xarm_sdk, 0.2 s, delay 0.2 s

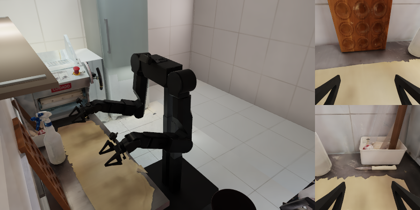R 485 -258 122, 96 -7 -28, -7 -100 1, 77. L 468 195 122, 94 -11 -32, -11 -99 1, 90. Camera 733 1026 867, -50 -72 -48, -82 57 0
right.set_servo_cartesian([485.2, -258.4, 121.7, 177.9, -73.5, -2.0])
right.set_gripper_position(658)
left.set_servo_cartesian([467.6, 195.1, 122.4, 178.0, -71.5, -4.6])
left.set_gripper_position(763)

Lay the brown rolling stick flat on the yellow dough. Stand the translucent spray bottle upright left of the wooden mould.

right.set_servo_cartesian([528.6, -285.4, 134.5, 176.6, -76.7, -5.3])
right.set_gripper_position(681)
left.set_servo_cartesian([493.9, 145.0, 137.5, 174.4, -74.3, -9.1])
left.set_gripper_position(759)
